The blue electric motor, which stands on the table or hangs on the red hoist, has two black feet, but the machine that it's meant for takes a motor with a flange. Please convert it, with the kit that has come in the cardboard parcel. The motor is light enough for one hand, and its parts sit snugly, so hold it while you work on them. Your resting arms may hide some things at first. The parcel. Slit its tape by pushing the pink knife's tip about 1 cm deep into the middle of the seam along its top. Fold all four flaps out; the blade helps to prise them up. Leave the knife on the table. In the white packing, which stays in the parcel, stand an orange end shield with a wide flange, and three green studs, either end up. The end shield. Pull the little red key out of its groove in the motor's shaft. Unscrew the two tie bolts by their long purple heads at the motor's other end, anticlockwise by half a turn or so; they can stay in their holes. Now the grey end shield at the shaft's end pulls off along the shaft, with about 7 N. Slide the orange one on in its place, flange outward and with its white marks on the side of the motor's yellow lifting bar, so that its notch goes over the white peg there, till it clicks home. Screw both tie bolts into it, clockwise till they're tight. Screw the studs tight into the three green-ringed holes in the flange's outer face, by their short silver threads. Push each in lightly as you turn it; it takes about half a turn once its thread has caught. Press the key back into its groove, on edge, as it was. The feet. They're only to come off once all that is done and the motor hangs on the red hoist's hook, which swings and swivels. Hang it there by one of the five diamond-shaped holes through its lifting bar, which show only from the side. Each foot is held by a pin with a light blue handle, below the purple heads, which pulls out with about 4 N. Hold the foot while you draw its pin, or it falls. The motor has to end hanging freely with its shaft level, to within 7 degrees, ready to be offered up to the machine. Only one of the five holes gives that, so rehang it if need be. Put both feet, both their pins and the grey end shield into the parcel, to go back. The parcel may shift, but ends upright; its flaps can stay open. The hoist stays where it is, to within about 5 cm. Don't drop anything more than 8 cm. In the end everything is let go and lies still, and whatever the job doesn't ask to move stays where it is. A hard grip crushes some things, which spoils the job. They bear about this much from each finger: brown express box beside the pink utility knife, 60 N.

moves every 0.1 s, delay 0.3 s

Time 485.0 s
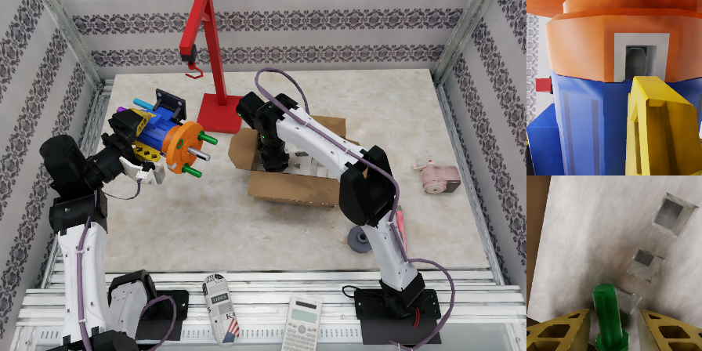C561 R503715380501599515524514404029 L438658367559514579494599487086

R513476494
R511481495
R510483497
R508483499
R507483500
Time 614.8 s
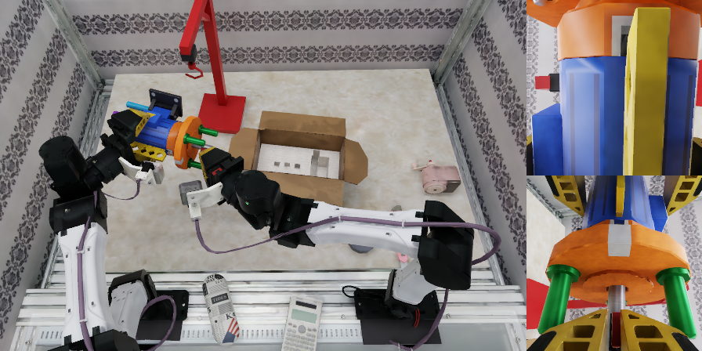C561 R465660354434506575507401514011 L438658366560514579494599487086

R495499495500496501500 L494498505501495501490
R495499496500496501500 L493498505501495501490
R496499491500497500500 L493498505501495501490
R498499486 L494498504501495501490
R502498481 L495498504501496501490
R506498480500499500500 L495499504500496501490
R506498478 L495500504500496501490
R505499481 L497500503
R505502486499500499510 L498502502
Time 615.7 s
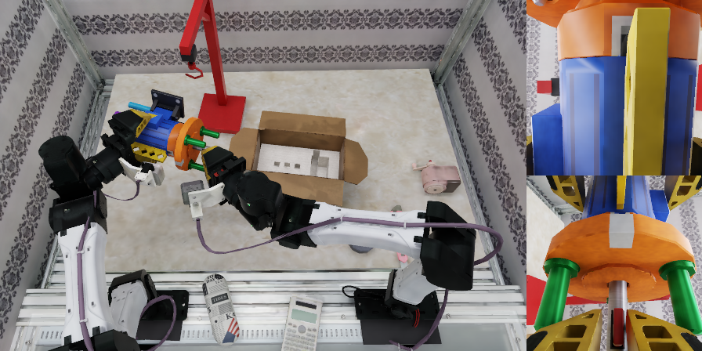C561 R466660353435506576508401514014 L438658366560514579495599487086

R506503488499500499510 L499502501
R506503488499499499506
R506503487
R505503487
R502503489
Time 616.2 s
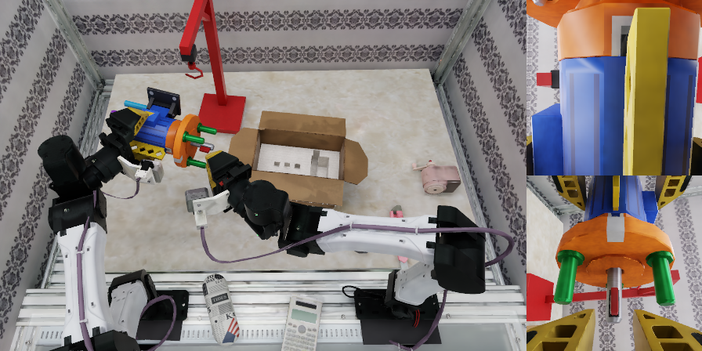C561 R469659349435505576509401514023 L437658367557514581494599487086

R500505490
R498505492499499497500
R498505491499499497500
R498505492499498497500
R497504492
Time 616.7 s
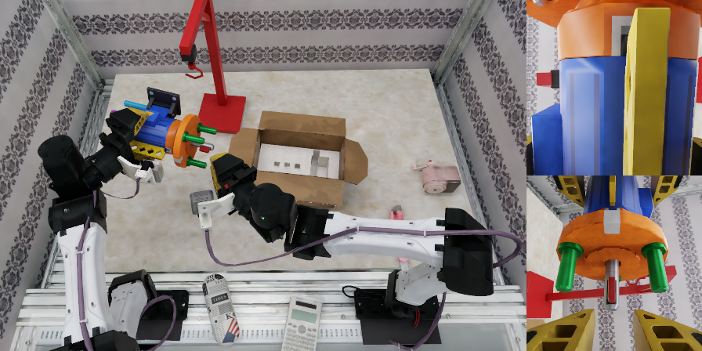C561 R471658348435504576510401513023 L437658367557514581494599487086

R498503493
R499502495
R499500497
hold
hold
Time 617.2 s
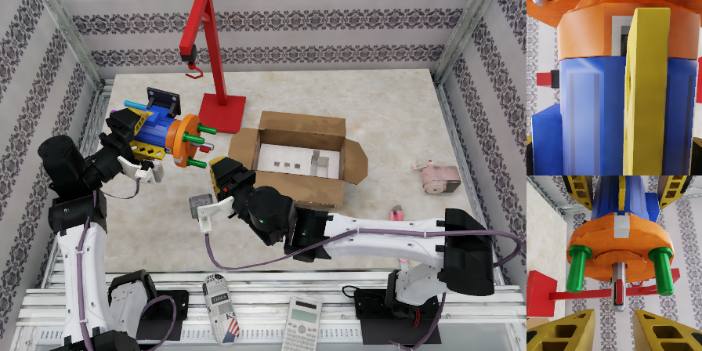C561 R471659346435506575507401514023 L437658367557514581494599487086

hold
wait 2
R502500498498501499500
R505502496496501498500
R515505490490502494500
R524505486486503492500 L500502500499500499490
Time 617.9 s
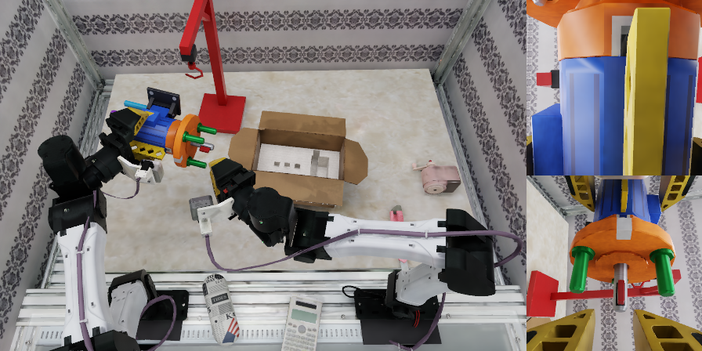C561 R471660345434507575506401515023 L437658367557514581494599487086

R533508483483504490500 L497506501497497497490
R538511483482505489500 L495509503494494495490
R533514488484505490500 L494510503494493495490
R534521489485505488500 L491515505492490493490
R536523488485505488500 L488519507490488492490
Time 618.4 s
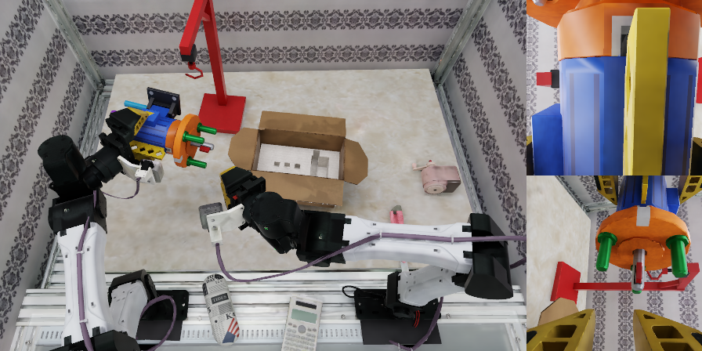C561 R478662340436522573499404528023 L437658367557514581495599486086

R539522486485505488500 L486522507489486492490
R542520486485505489500 L486521508489485492490
R543519486486504490500 L485521508489485492490
R543521486485503490500 L485520509489484491490
R531518488488502492500 L487516507492487493490
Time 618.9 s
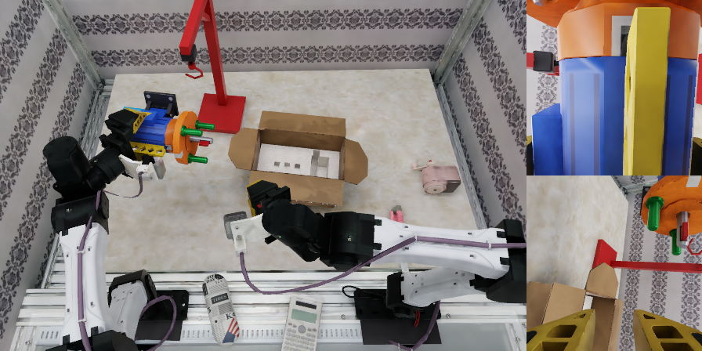C561 R491669334443543570489412546023 L435662369551518584504597477086

R531523488488501491509 L487517508492487493490
R533528487487501490509 L487517509492487493490
R539531486486501489505 L486519511491486492490
R532528488488501490500 L488516510493488494490
R533531490488501489506 L487517511493488494490
